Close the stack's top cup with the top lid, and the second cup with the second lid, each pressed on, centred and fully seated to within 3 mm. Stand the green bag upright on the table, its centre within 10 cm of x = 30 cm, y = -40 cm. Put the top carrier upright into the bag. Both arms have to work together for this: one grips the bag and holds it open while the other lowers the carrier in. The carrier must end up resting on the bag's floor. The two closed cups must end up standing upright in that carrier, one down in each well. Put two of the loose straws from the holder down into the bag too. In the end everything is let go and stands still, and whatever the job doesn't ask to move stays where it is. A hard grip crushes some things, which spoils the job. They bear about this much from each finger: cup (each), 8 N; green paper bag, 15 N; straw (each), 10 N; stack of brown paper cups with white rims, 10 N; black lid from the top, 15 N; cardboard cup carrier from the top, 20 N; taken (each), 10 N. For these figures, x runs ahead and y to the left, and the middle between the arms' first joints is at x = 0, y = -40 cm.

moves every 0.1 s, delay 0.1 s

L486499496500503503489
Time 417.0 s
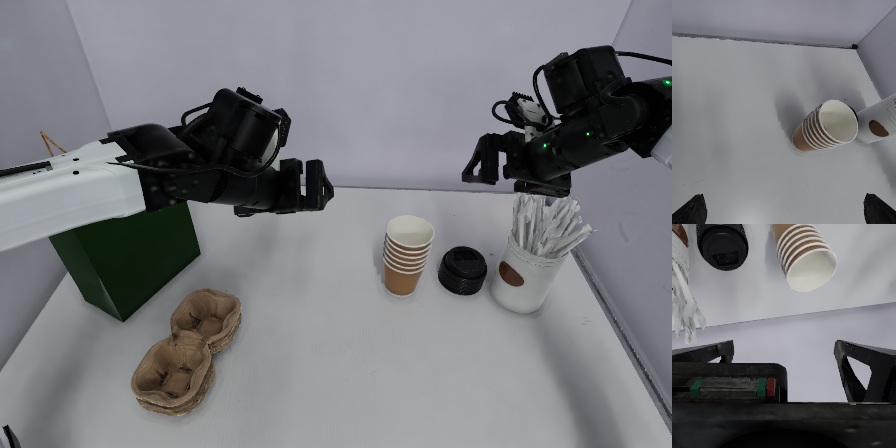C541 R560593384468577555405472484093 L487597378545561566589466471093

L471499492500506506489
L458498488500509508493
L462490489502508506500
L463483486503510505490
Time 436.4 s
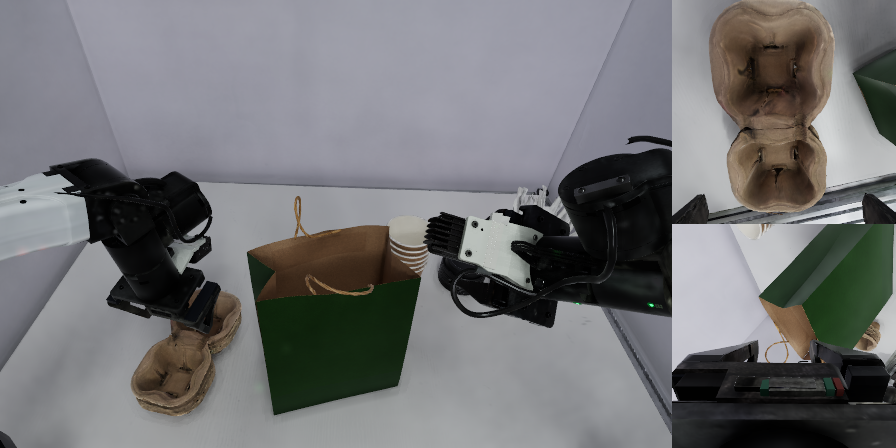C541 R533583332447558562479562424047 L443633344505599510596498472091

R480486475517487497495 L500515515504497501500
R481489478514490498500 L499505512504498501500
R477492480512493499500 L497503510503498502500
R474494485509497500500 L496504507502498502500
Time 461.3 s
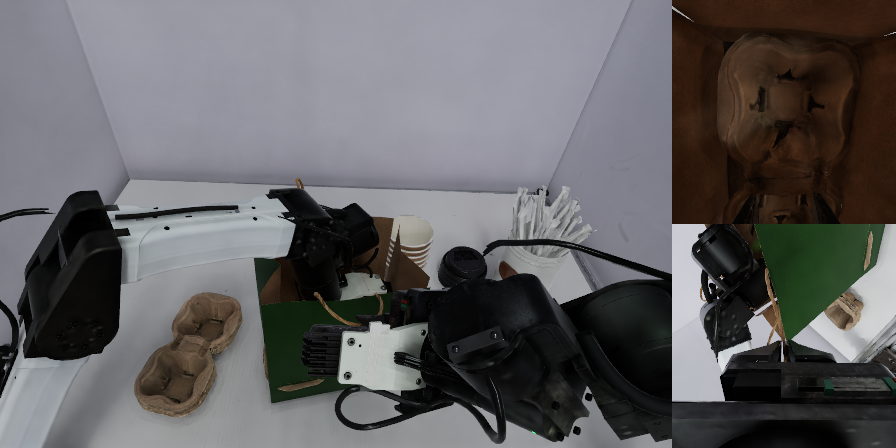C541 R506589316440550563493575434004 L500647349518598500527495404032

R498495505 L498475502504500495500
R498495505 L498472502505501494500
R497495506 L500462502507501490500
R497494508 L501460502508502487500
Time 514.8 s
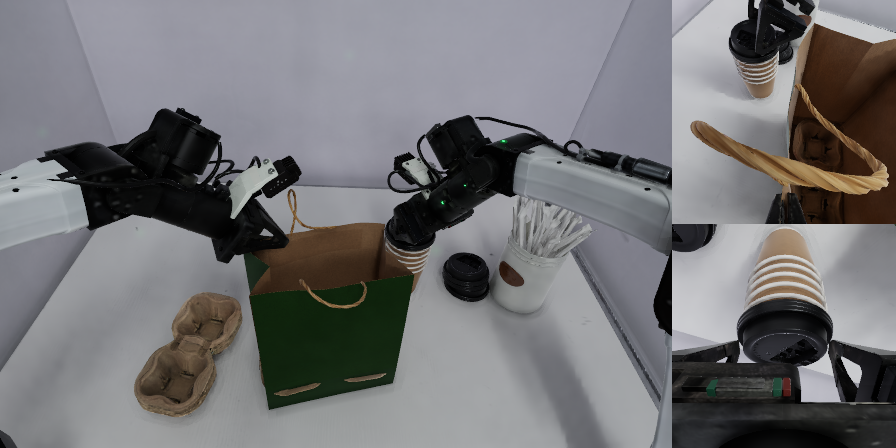C541 R536625395469585543418499443082 L482604360572563527537498407002

R499505501
R499505501
R500505501499500500493
R500505501499500500493
R500505501499500500495
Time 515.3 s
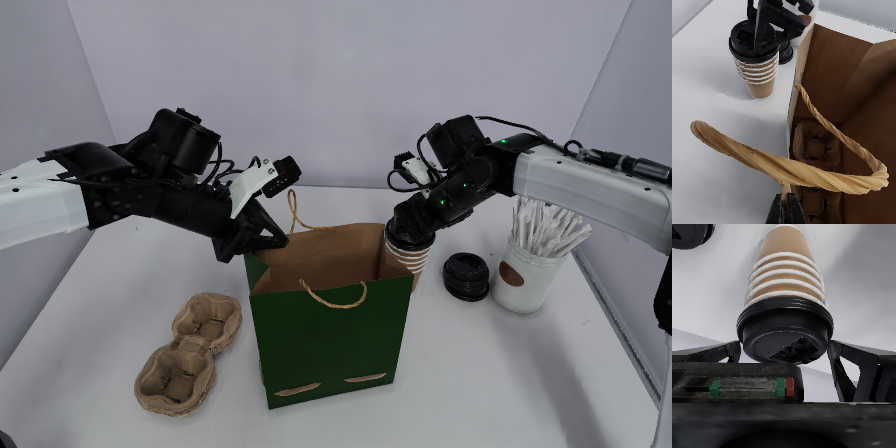C541 R535625395469584544418499443079 L482604360572563527537498407002

R499505500
R499505500
R499505500
R499505500
R499505500
R499505500
R500505500
R500505500
R500504499
R500504499
R501504499
R501504499
R501504499
R500504499
R501504499
R500503499
R501503499
R501503498
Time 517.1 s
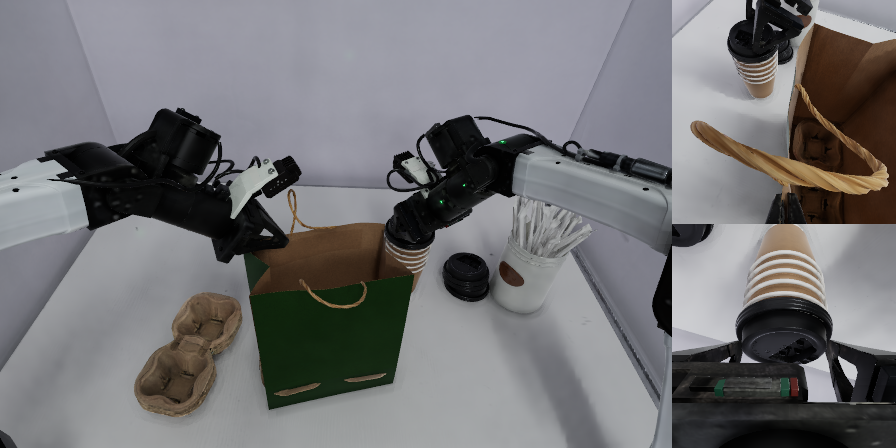C541 R535625395468584544418499443077 L482604360572563527537498407002

R501503499
R501503498
R501503498
R501503498
R501503498
R501503499
R500499499
R500496500
R499491501
R499486503
R498481503
R498477503
R498473503
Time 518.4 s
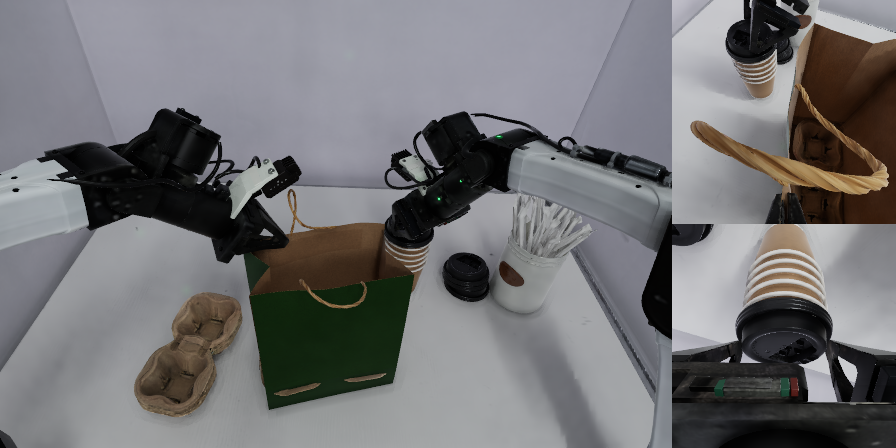C541 R535625396469585542418499443077 L482604360572563527537498407002

R498468504
R497459504503500502500
R497451504504500502500
R498443503505500503500
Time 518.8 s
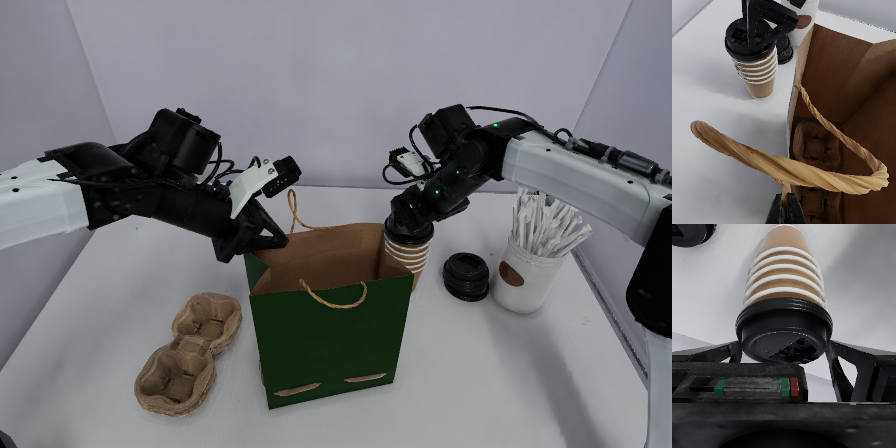C541 R534623397471587539418499443077 L482604360572563527537498407002

R500441500505500503500
R503441496504500502500
R504442494504500502500
R504454494503500502500
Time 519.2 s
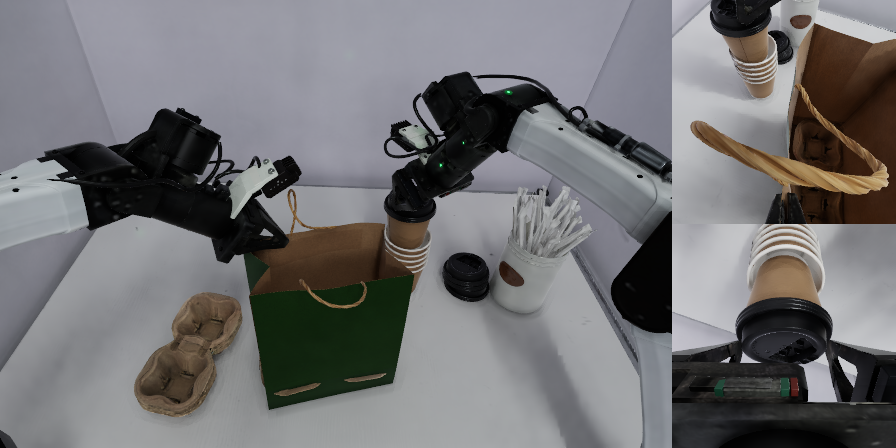C541 R534610398470586541418499443077 L482604360572563527537498407002

R504468493
R504479494
R502482496
R500480499504500502500
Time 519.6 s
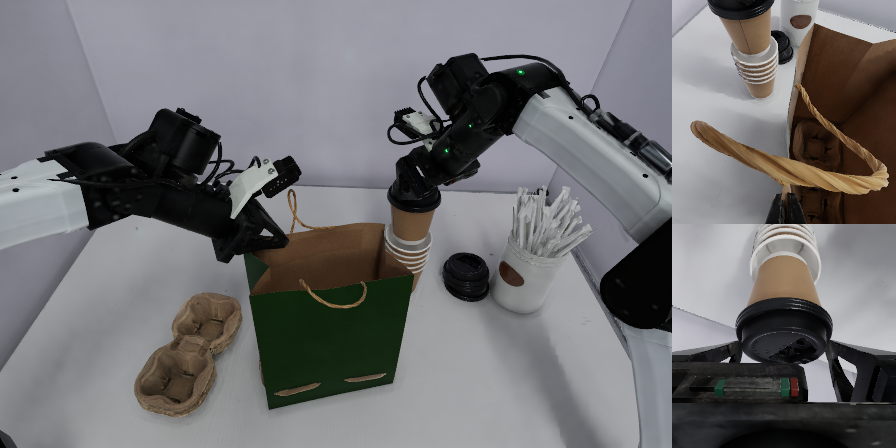C541 R534606397471587540418499443077 L482604360572563527537498407002

R499477500505500503500
R499477501506500503500
R500483501505500503500
R501489500503500502500
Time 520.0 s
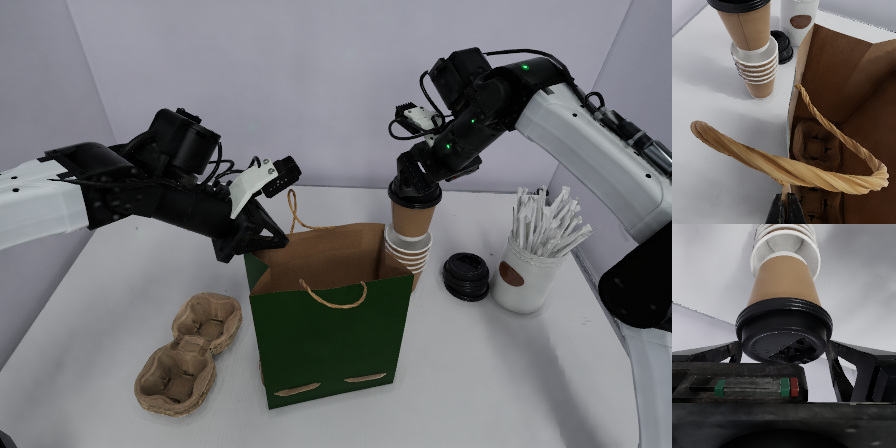C541 R534603397470586541418499443077 L482604360572563527537498407002

R501490499
R500490499
R500490499
R500491499
R501494500
hold
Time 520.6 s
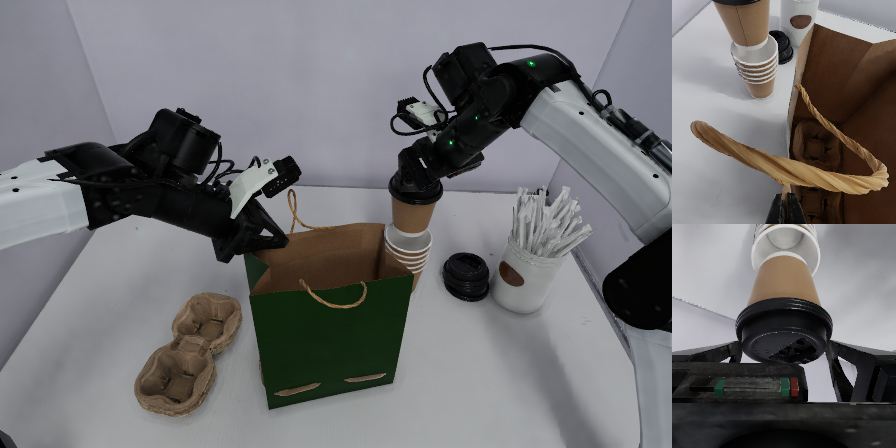C541 R534600397469585543418499443077 L482604360572563527537498407002

R500504500
R499506500
R499505500
R499503500
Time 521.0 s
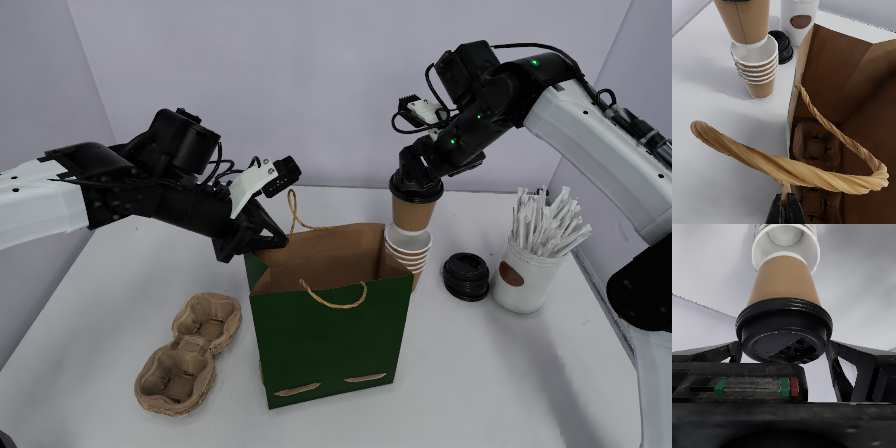C541 R535600397468584544418499443077 L482604360572563527537498407002

R500502500
R500502500
R500502501
R499502500
R499502500
R499502500
R502489493501497501500
R504476486503494502500
R506464478505491503500
R506463478506492503500
R507455474507491504500
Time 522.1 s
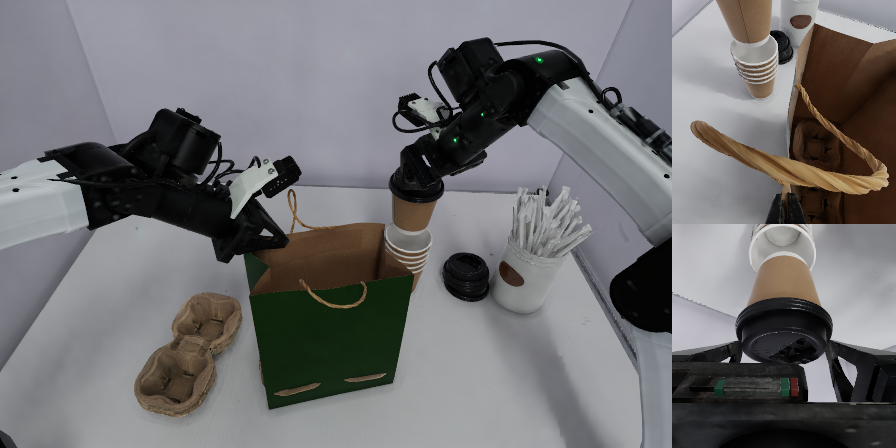C541 R534597395466583543420499440077 L482604360572563527537498407002

R508456472507490504500
R507459470506488503500
R506470476504490502500
R503469471504491502500
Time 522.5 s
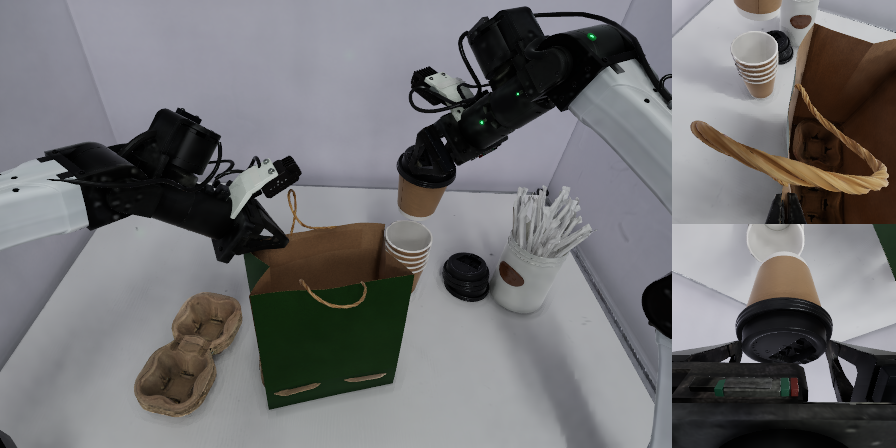C541 R536585388459579546425500434077 L482604360572563527537498407002

R500467467504492502500
R497462460504491503500
R498465466505493503500
R492469460504493503500
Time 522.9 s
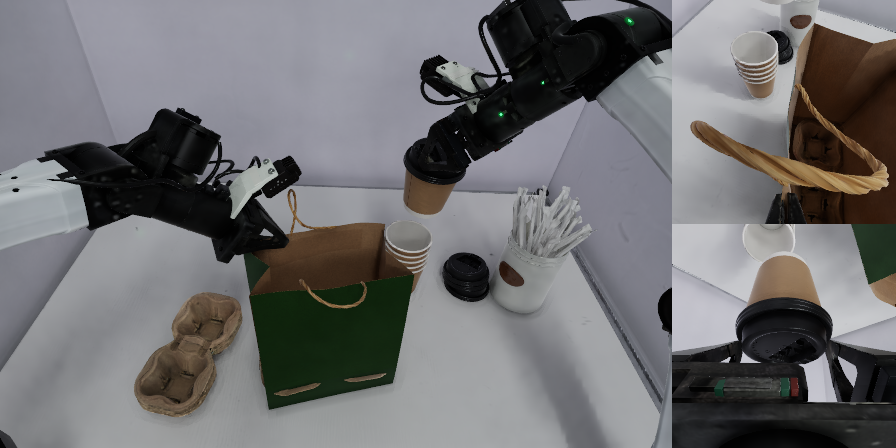C541 R537578382456577546428500430077 L482604360572563527537498407002

R489475457502494502500
R485479452500495501500
R490486463499497500500
R488487466500496501500
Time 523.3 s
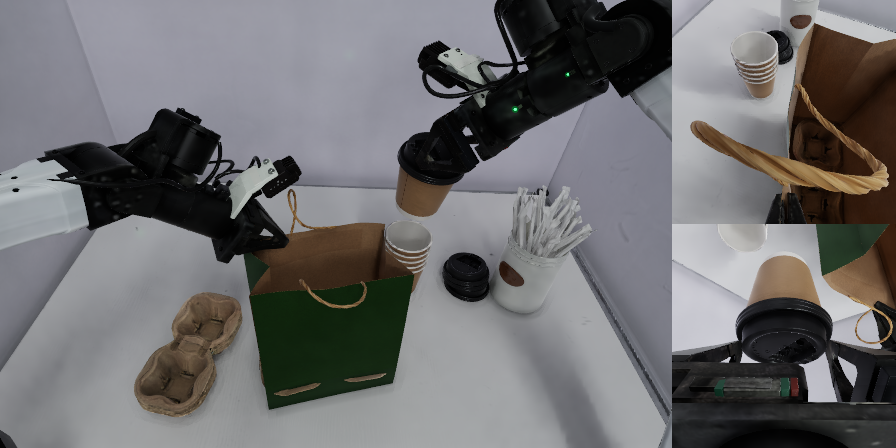C541 R532571370450575543434500425077 L482604360572563527537498407002

R487487468501494501500
R481486463502491501500
R472489462503485501500
R467492467504481501500
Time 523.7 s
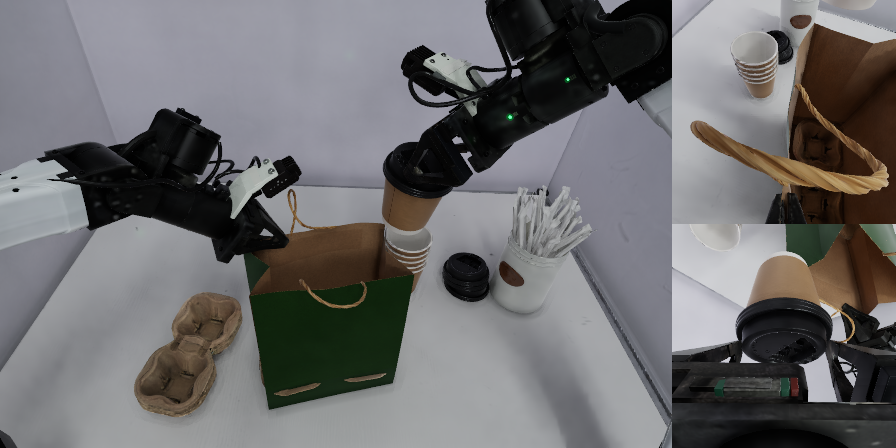C541 R525570360446575539441499420077 L482604360572563527537498407002

R477494479504485501500
R475500485504481501500
R471509488503477499500
R467519490503473498500
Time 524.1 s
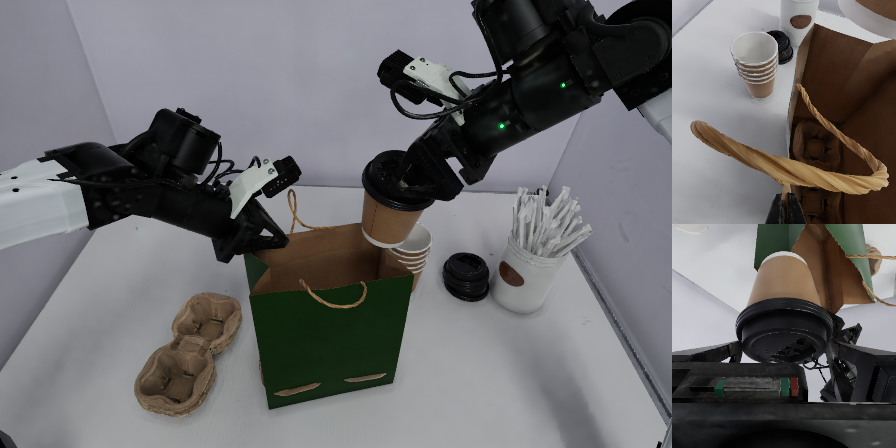C541 R519568353441574533453501412077 L482604360572563527537498407002

R463529493502469496500
R465537496501468495500
R467542498500467494500
R470546498500468494500
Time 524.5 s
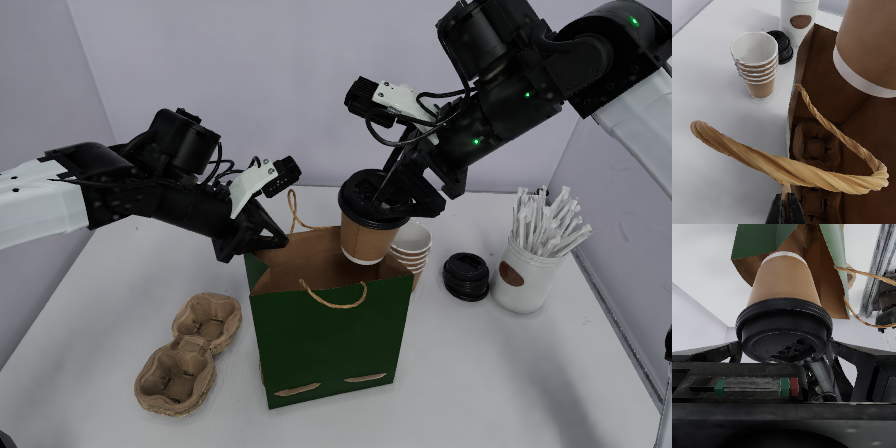C541 R511576352438576518476503403077 L482604360572563527537498407002

R474546497499468495500
R482533494499475497500
R484535492498477497500
R485538492496479497500
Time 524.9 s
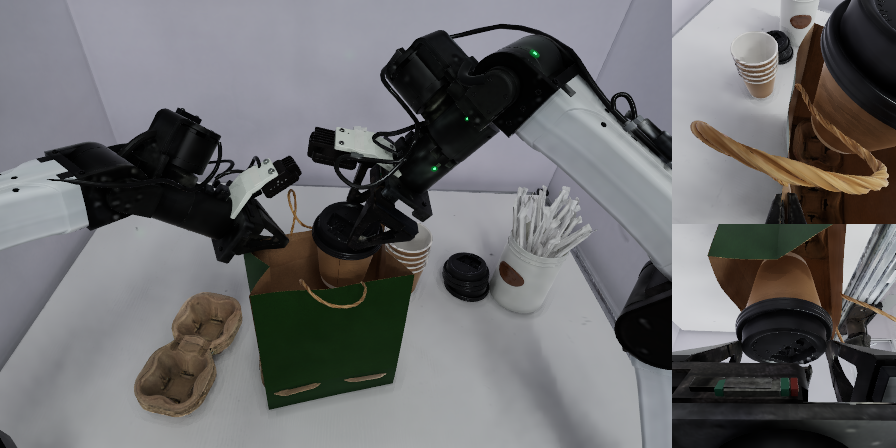C541 R504588352440580502501503400077 L482604360572563527537498407002

R486536492496481497500
R483546491494483497500 L498500503498500500500
R481552490494484498500 L498500507496500499500
R481548492494487499500 L498501507495500499500
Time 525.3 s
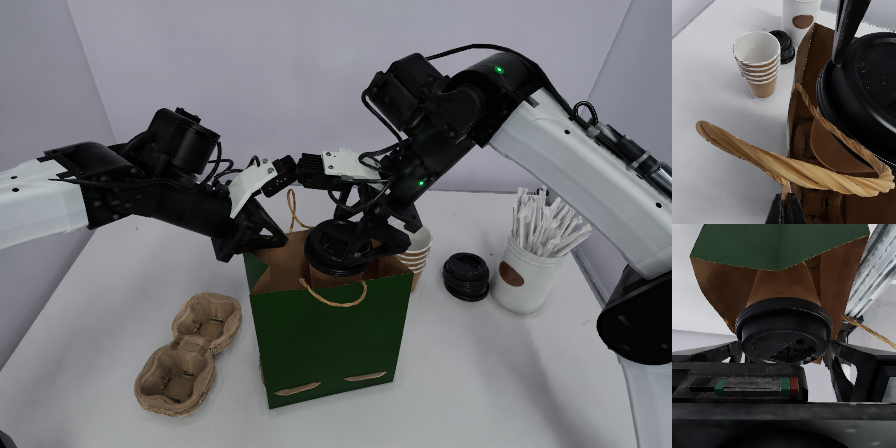C541 R501596351442581492515502401077 L482604360572563528537498407003

R477543491496490503500 L499501507494501498500
R472537488498492507500 L498501507494501498500
R474533485498493507500 L499501506494501499500
R474526484499495509500 L499501507494501499500
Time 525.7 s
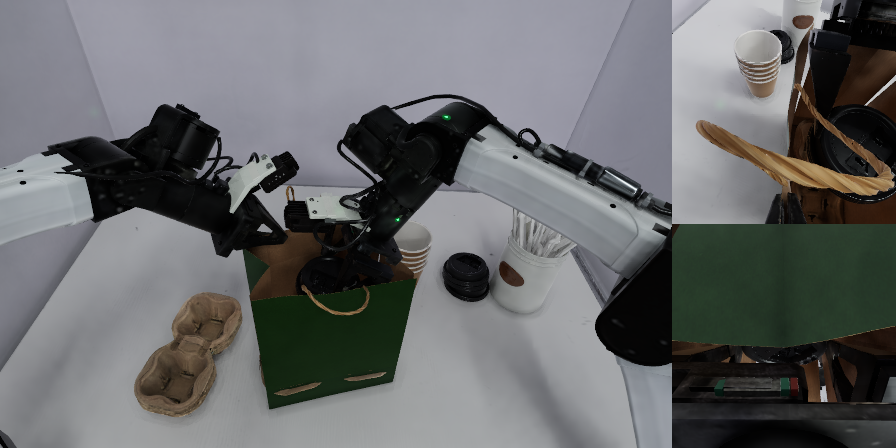C541 R498613349446583484522495403077 L481604362573564525537494407003

R472515485501496512500 L499501506494501499500
R478506487501497511500 L499501504496501499500
R480508487500498507500 L499501503496501499500
R481510488500498505500 L499501503497501499500
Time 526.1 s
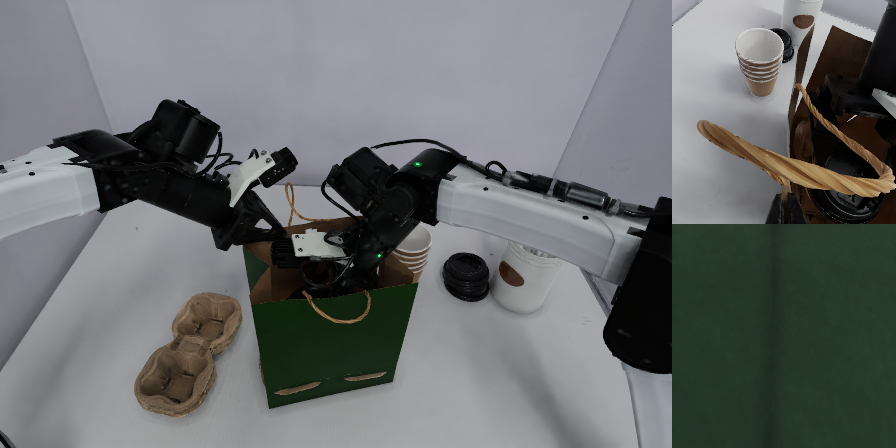C541 R492623347443581483524497403077 L481604364573564523537491408003

R485514488500498502500 L499501503497501499500
R488520488499498499500 L499501503497501499500
R491521490 L499501503
R493524493499499496500 L499501503
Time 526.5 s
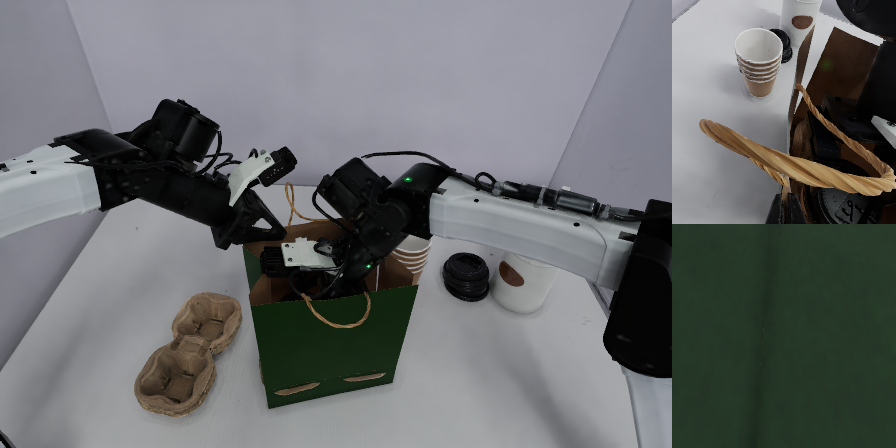C541 R488625345441579484526500403077 L481604364574564522537489408002

R496525493498500495500 L499500503
R496527493498500495500 L499501503
R496528493498499495500 L500501503
R496529493498499494500 L500501502
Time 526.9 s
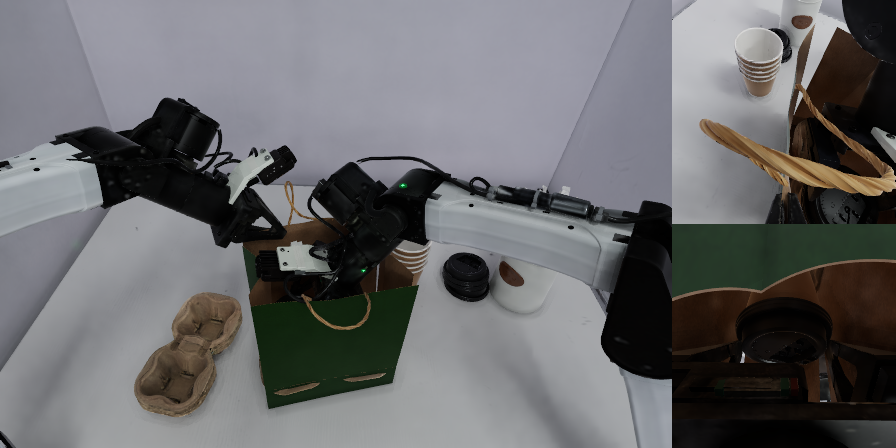C541 R487627345441579485525501403077 L481605365574564521537488408002

R497527493498499494500 L500500501
R496526494498499495500 L500500500499500500500
R495523495498499497500
R494523496499499497500
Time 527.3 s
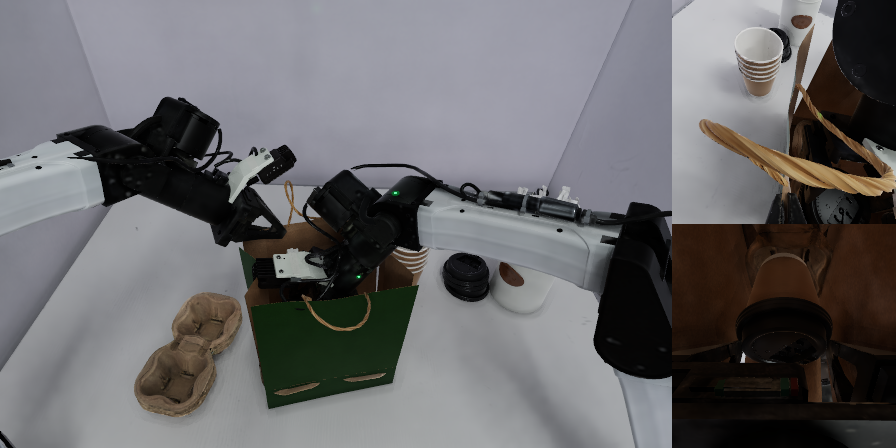C541 R486630346442580486525501403077 L481605365574564520536487408002

R494523495498499497500
R496523493498499496500
R498521492497499496500
R499519492498499496500
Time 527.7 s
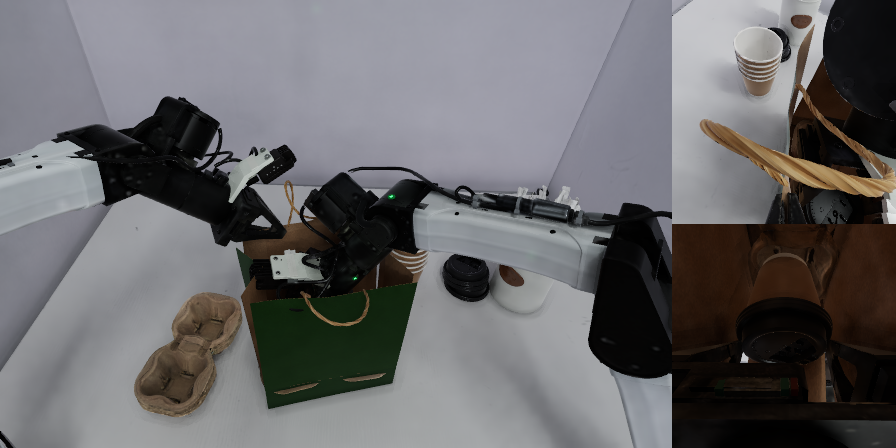C541 R485631346441580487525502403077 L481605365574564520536487408002

R499518492497499497500
R499518492497499496500
R499516493497499497500
R499512494498499498500
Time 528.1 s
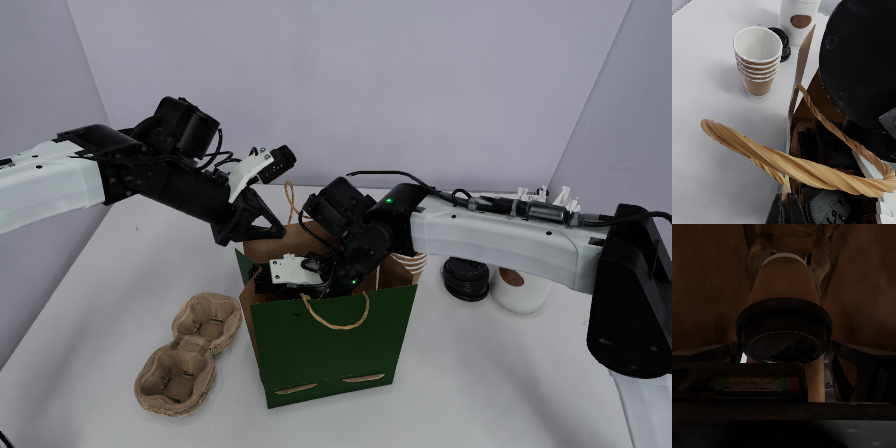C541 R484633345443581486525501403077 L481605365574564520536487408002

R500505497
R502504497
R502503497
R503503497
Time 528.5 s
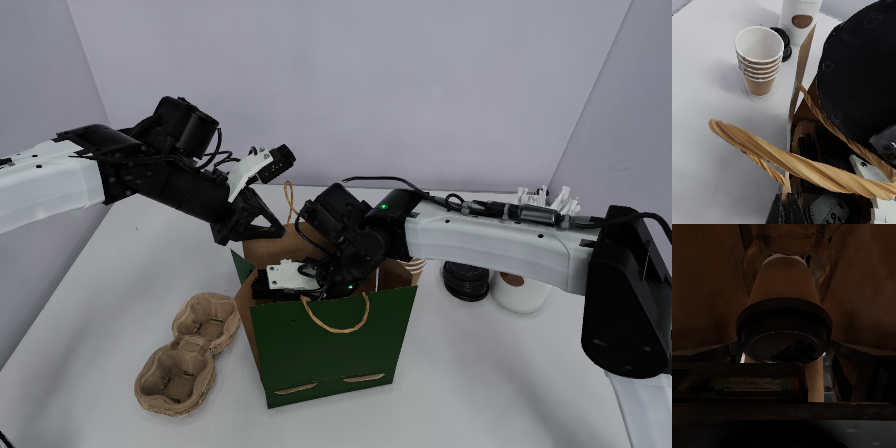C541 R484635345443581486525501403077 L480605365574564520537487408002

R502503497
R503502497
R502502498
R502502498
R502501498
R502501498
R502501498
R502501498
R502501498
R501501499
hold
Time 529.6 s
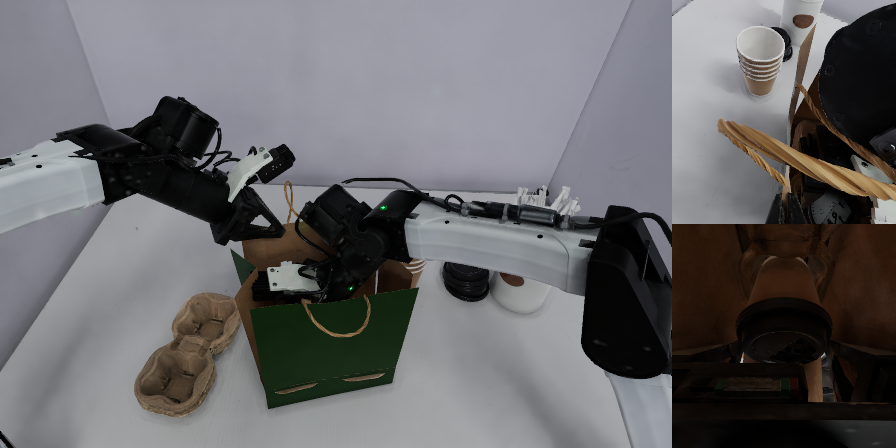C541 R484635345443581485526500403077 L480605365574564520537487408002

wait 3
R500503500499500499500
R500507500
R499510500499500498500
R499513500498500498500
R500515500498500497500
R500516500498500497500
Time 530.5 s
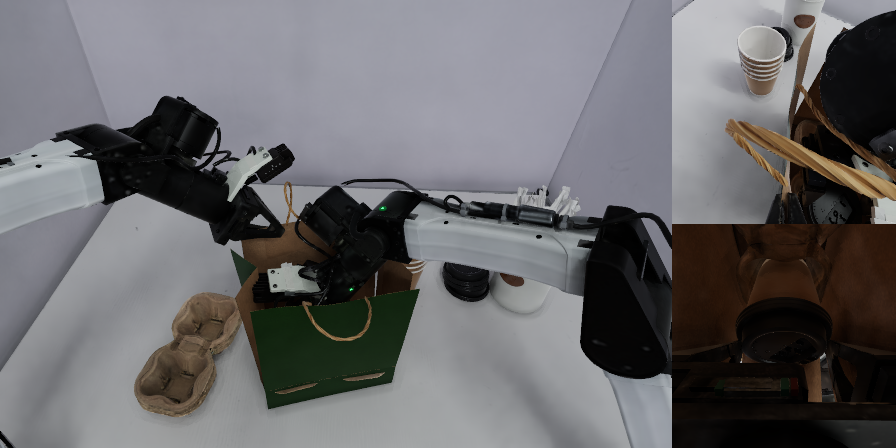C541 R485636344444582484526499403077 L480605366574564521538486408002

R500517500498500497500
R499517500498500497500 L502499498
R499516500498500497500 L502500498
R499516500498500497500 L503499498
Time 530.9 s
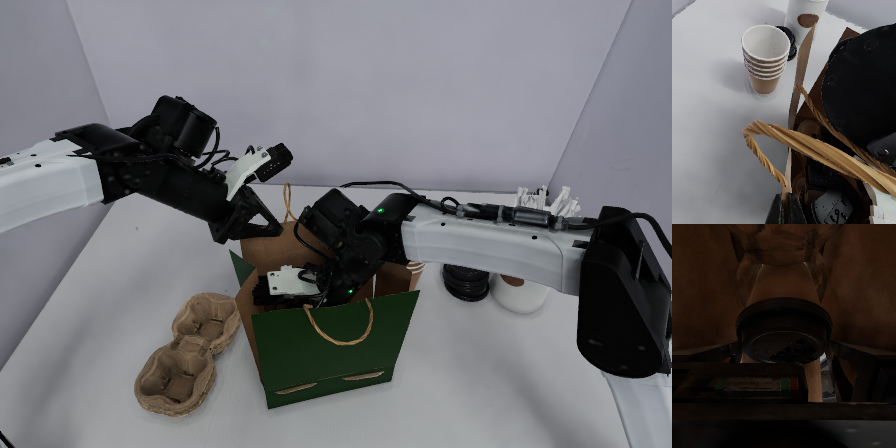C541 R485637344445582484526498403077 L479605366573564522539487409003

R499515500498500497500 L503499497
R499515501 L503499497
R499514501 L503499497
R498514501 L503499498
R499514501 L503499497
R500512500 L504499496
R501509499 L506499493499504499500
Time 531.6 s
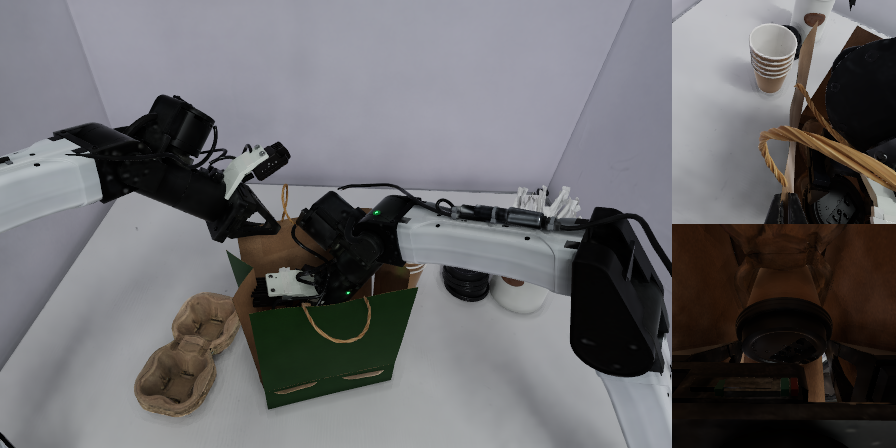C541 R484639345445582483526497403077 L478605368572565524541488410003

R502506500 L507498492499504498500
R502506500 L508498492499504498500
R501503500500500499500 L508498492499504498500
R500500499500500500500 L508498492499504498500
R500500500500500500509 L508498492499504498500
R500500500500500500509 L508498492499504498500
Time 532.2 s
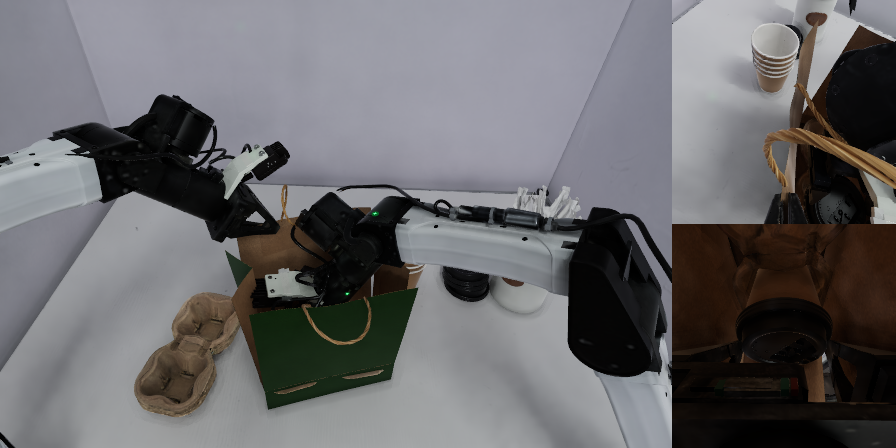C541 R484640345446582483526497403078 L478605368572565524541488410003

R500500500500500500507 L508498491499504498500
R500498500 L509498490499505498500
R500495500 L509498490499505498500
R500495500 L510498489499505498500
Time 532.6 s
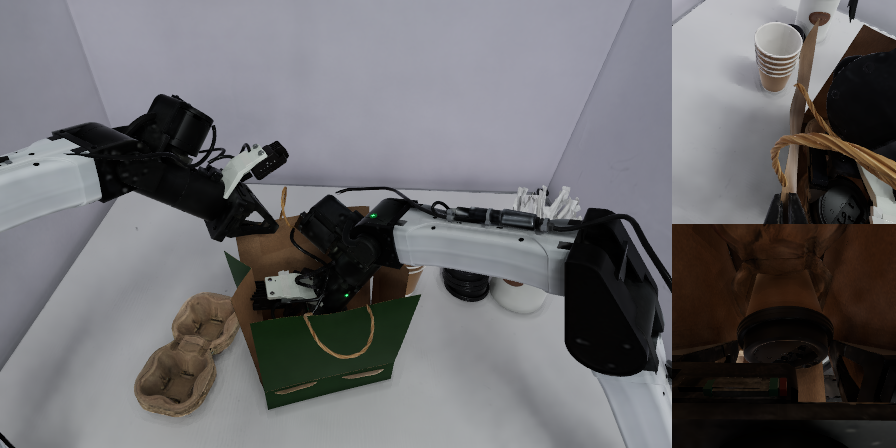C541 R484641345446582482526496403085 L477605369571565525542489410004

R500481500 L510498489499505498500
R500468500 L510498489499505498500
R500468500 L509498490499505498500
R498470501 L509498489499505498500
R496475501502500504500 L509498490499505498500
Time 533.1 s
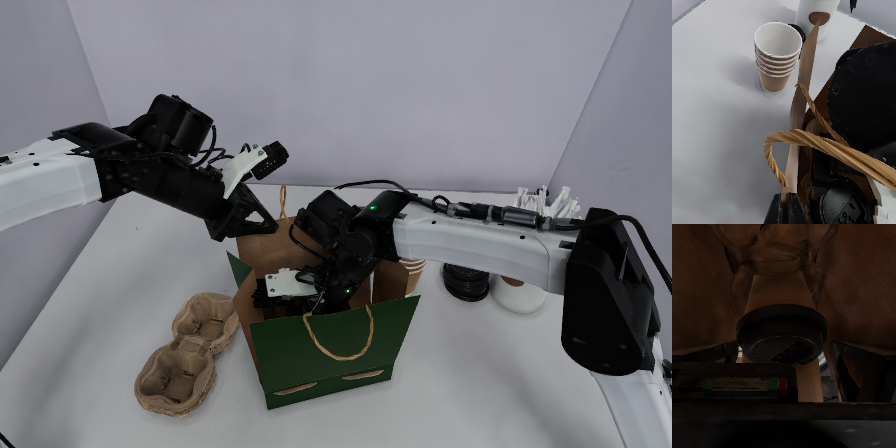C541 R485639344450584480525493404085 L477605369572565525542489410004

R495477502503500505500 L509498490499505498500
R494477502503500506500 L509498490499505498500
R493477503503500506500 L509498490499505498500
R494478503503500506500 L509498491499504498500
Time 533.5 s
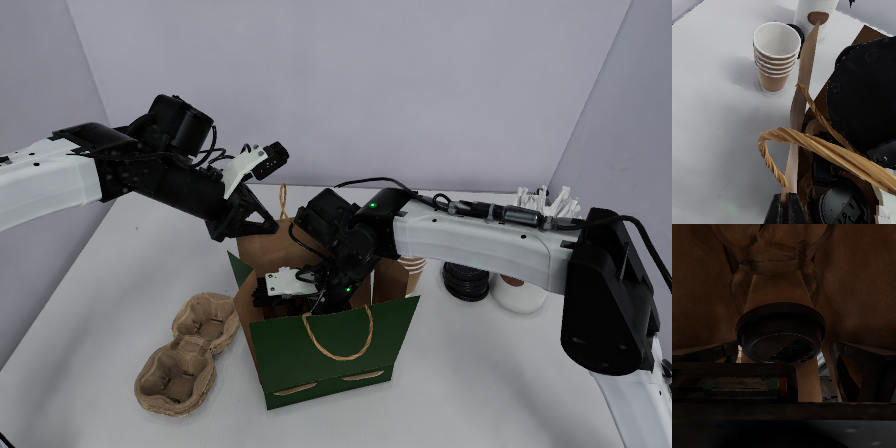C541 R486638344450584480525492404085 L478605368572565525541489410004

R494479502503500505500 L508498491499504498500
R495483501503500505500 L508498492499504498500
R497485501502500504500 L507498492499503498500
R498488500502500503500 L507498493499503498500
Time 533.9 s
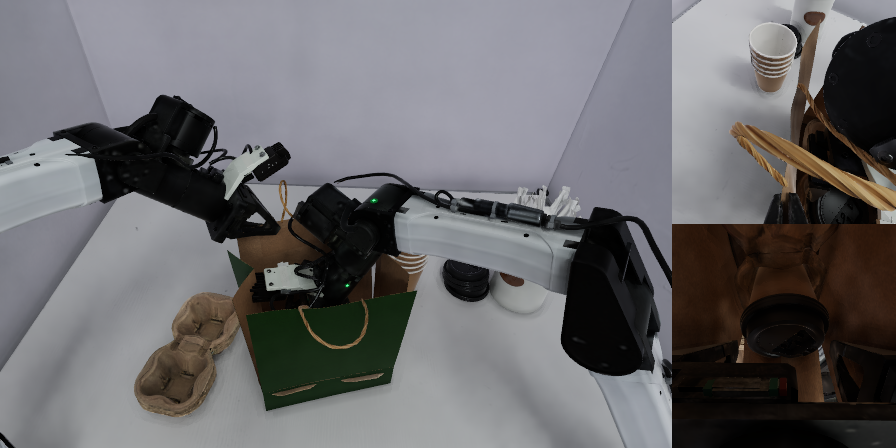C541 R485636344449584481525494403085 L478605368572565523540489409004

R498490500501500503500 L506498494499502498500
R498492500 L504499496
R498495500 L502499498
R498497499
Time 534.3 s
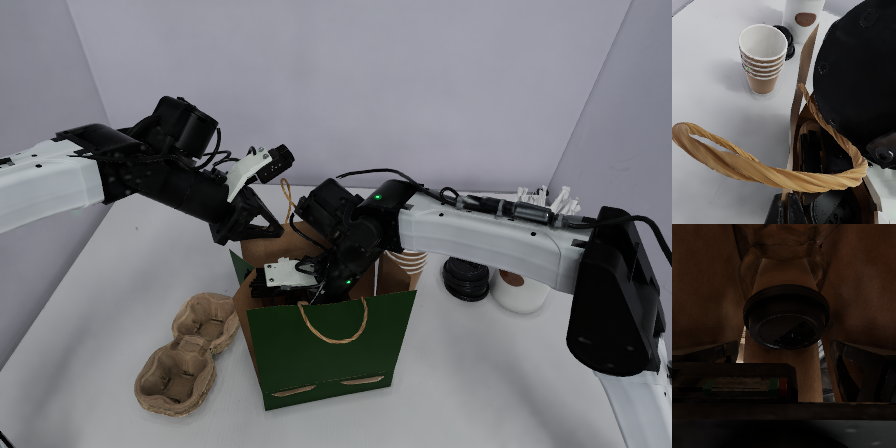C541 R485634344447583482525495403085 L480605366574564521537487408003

R499499499 L499500502
L499500503
L499500503
L498500503
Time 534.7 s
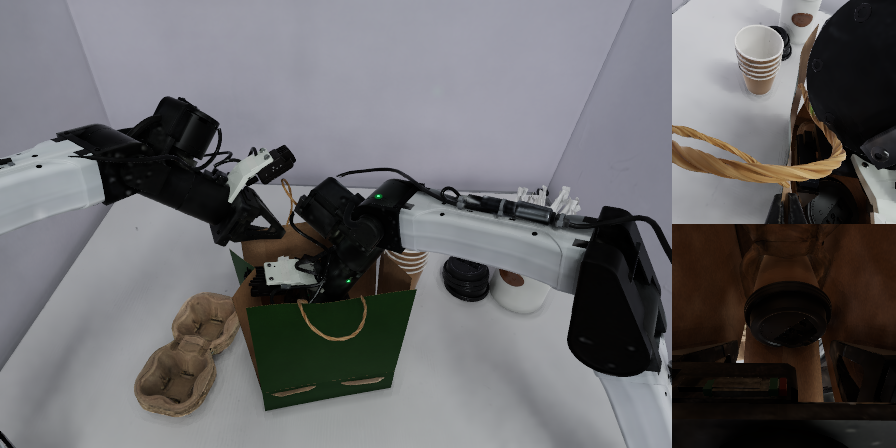C541 R484634344447583482525496403085 L480605365574564520536487408003

L499500503
L499500503
L498500503
L499500503
R500500500500500500490 L499500503
R501500500500500500490 L498500503
R501501500501500500493 L498500503
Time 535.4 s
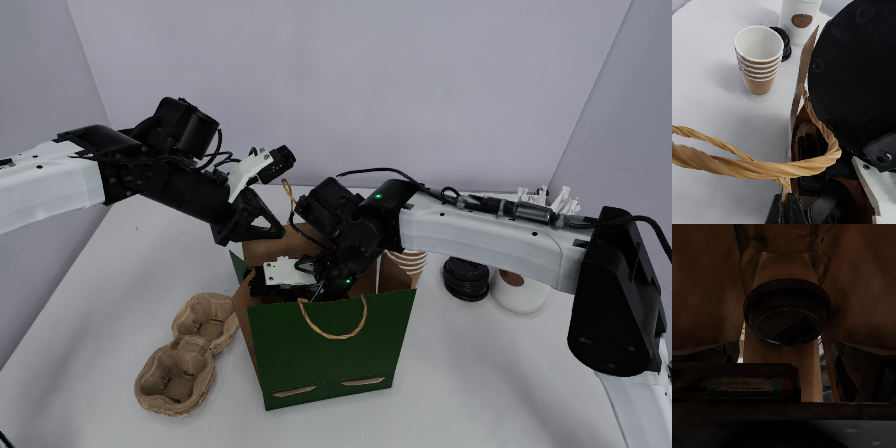C541 R484633344446582482526495403079 L481605365574564520536486408003

L498500502
R501501502 L498500502
R501501502 L498500502
R502501503 L498500502
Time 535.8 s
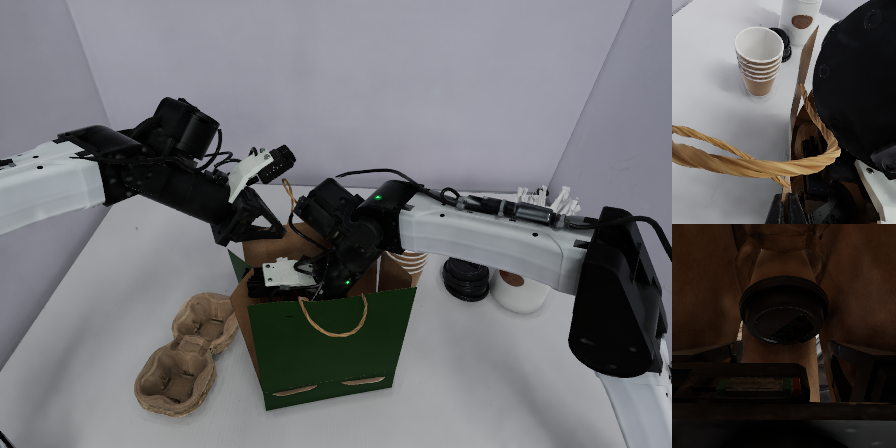C541 R484633344446582481526495404075 L481605365575564520537486408003

R502501503 L498500502
R502501502 L498500502
R502501503 L498500502
R502501503 L498500502
R501500502 L498500502
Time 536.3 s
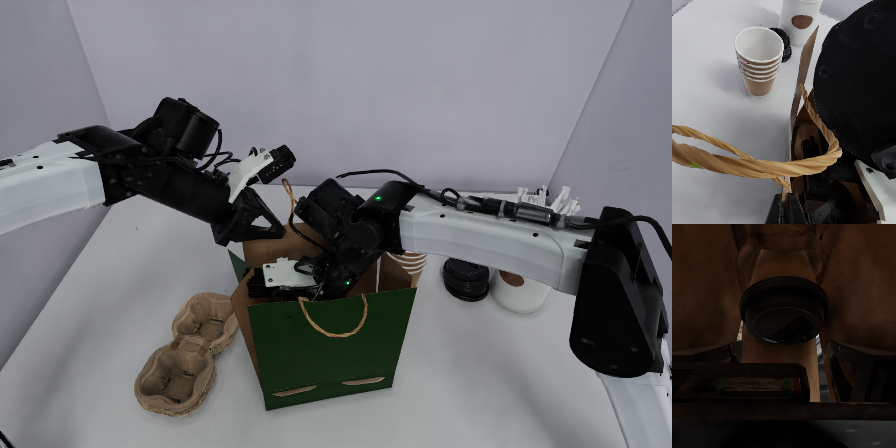C541 R484633344446582482526495404075 L481605365575564520537486408003

R501500502 L498500502
R501500502 L498500502
R501500502 L498500501
R501500502
R501500502
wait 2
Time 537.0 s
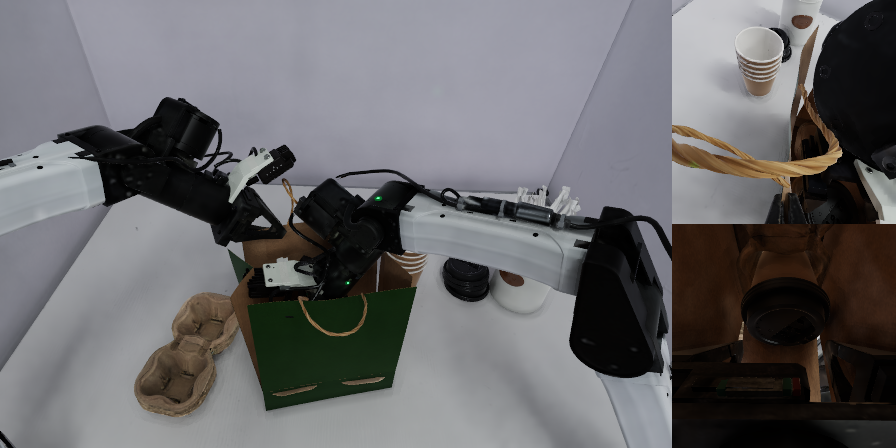C541 R484634344446582482526496403075 L481605365575564520537486408003

R501496501 L500499499
R501493501 L500499498
R501493501500500500471
R500492501500500500471
R499492501500500500481
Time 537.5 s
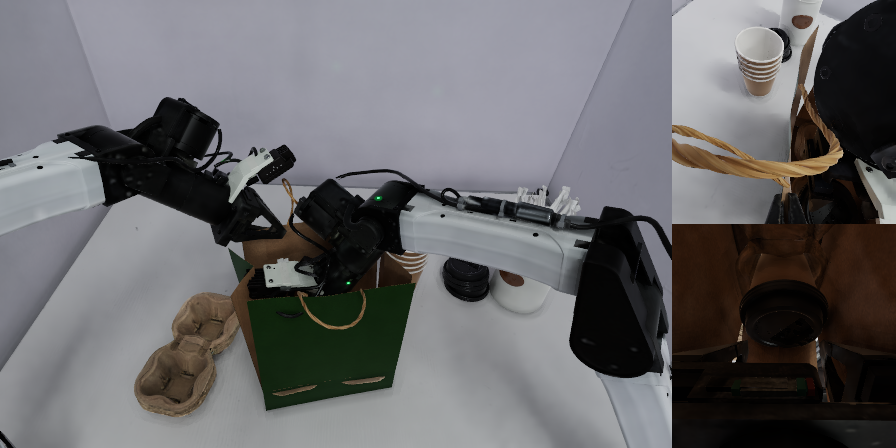C541 R484634344447583482526495403057 L481605365574564520537487408003

R498492502
R498493502 L499499499
R497495502
R504483505501499503500 L499499498
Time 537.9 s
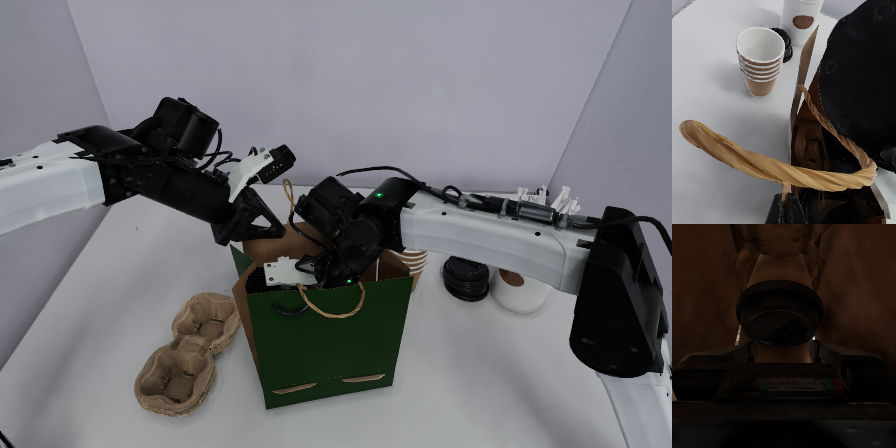C541 R485633344447583482525495403047 L481605366574564521537487408003

R511471508502497504500 L500499497501501500500
R516467509502497504500 L500499496
R522458509501497504500 L500499496502500501500
R526454509500499504500 L502499495
